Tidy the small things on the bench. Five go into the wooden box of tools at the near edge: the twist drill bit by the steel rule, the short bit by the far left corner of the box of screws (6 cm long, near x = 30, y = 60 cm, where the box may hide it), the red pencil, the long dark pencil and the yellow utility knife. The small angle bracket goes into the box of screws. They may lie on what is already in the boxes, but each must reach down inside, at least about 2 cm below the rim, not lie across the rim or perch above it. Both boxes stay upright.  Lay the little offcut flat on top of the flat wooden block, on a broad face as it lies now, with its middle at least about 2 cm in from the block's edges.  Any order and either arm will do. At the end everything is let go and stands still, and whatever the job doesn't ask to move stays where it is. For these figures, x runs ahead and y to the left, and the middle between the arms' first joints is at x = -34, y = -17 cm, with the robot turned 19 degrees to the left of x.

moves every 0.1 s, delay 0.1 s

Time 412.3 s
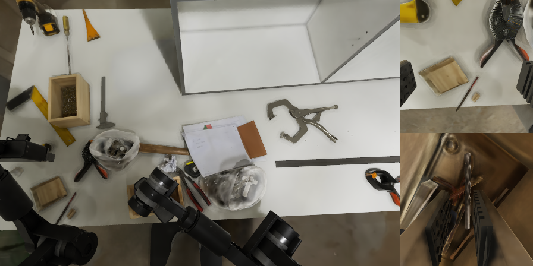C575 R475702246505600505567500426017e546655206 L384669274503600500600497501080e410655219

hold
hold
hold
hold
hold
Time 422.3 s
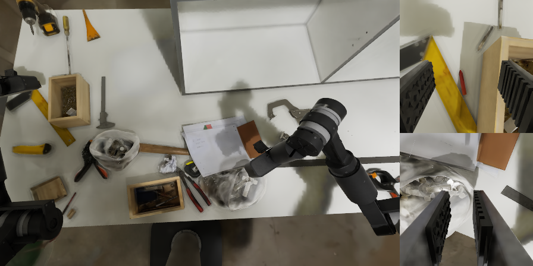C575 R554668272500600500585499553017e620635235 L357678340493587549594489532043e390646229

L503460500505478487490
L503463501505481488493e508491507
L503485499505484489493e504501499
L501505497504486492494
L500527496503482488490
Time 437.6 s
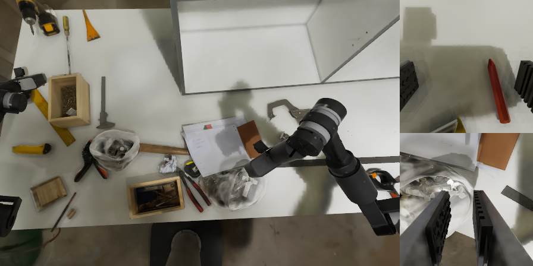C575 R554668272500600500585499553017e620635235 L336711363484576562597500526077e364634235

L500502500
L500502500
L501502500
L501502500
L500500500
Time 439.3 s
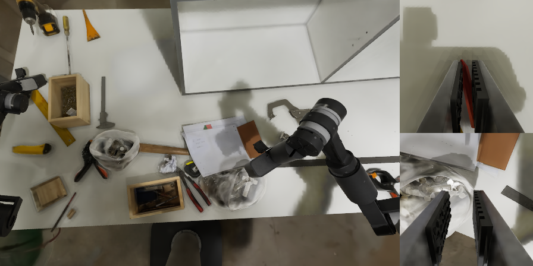C575 R554668272500600500585499553017e620635235 L336712363484576563597500525007e364634235

hold
L500485500
L500470500
L500480501
L499495501
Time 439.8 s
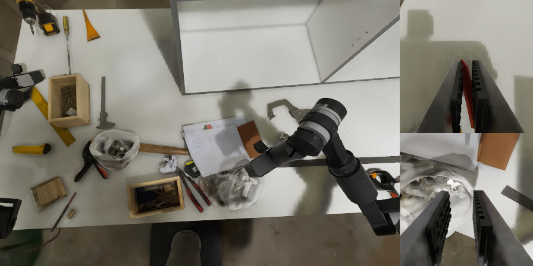C575 R554668272500600500585499553017e620635235 L337704364484576563597499525007e363636233

hold
hold
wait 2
L500489500
L500478499499500500494
L500464500498500500494
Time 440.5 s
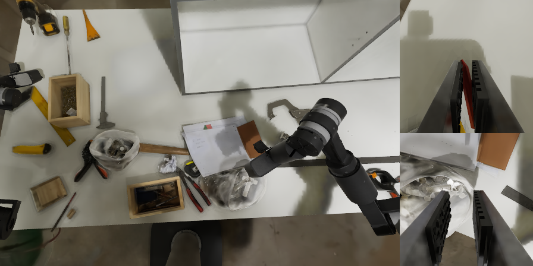C575 R554668272500600500585499553017e620635235 L337702363484577562597499525007e362637232

L500454500497501499494
L510455494497501499494
L519461486497500499494
L531479477498500499494
L539495469497500499494
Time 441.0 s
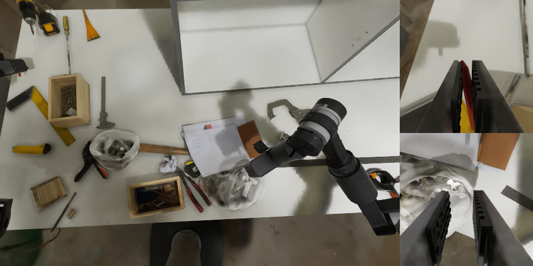C575 R554668272500600500585499553017e620635235 L344680356485581557597500526007e361639230

L547502462496501499494
L551502460496501499494e525533480
L553503459496502499494e530531481
L556503459496501498494
L554502459496501498494
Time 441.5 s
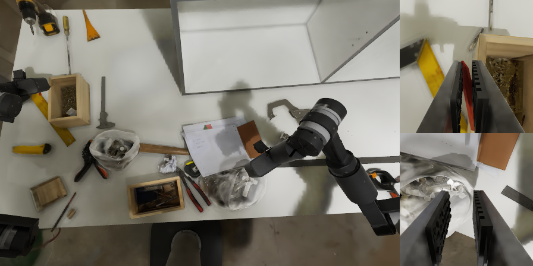C575 R554668272500600500585499553017e620635235 L369680335486586550597501525007e371653221

L554502459497501498494
L553502459497501499494
L553503459496501499494
L553502459496501498494e537515484
L554501458496502498494e537513484
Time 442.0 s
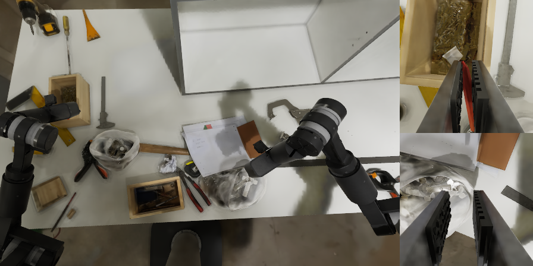C575 R554668272500600500585499553017e620635235 L396680313488589544597501524007e386663213

L556502458495501498494
L554502459496501498494
L554501459496501498494
L553501457496501499494e522505488
L554500458496502498494e519504490
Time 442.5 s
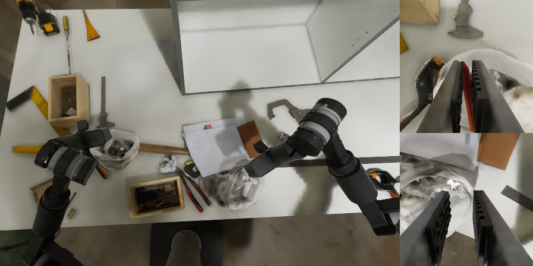C575 R554668272500600500585499553017e620635235 L422681293490592537597501524007e402667206

L552501459496502499494
L552500459496501499494
L553500458495501498494e523500491
L554501458495501498494e520499494
L551500459497502500494
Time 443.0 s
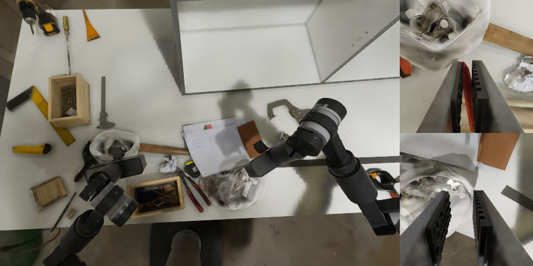C575 R554668272500600500585499553017e620635235 L450681272493595529597500523007e416668200

L550500460497502499494
L548500461496501498494
L540508467496501498494e515498492
L533515473496501499494e505500496
L517524485497501500494
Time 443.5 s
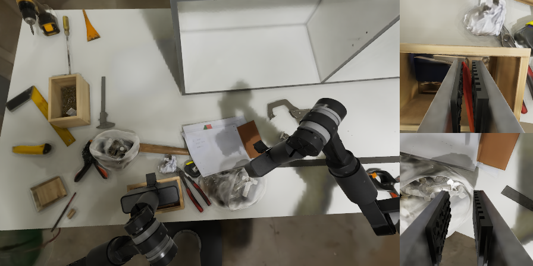C575 R554668272500600500585499553017e620635235 L474683253496597523598499522007e427668194

L510531492497501500494
L503535495497500500494
L499536498497500500494e483508497
L498528498e484505501
L497519500
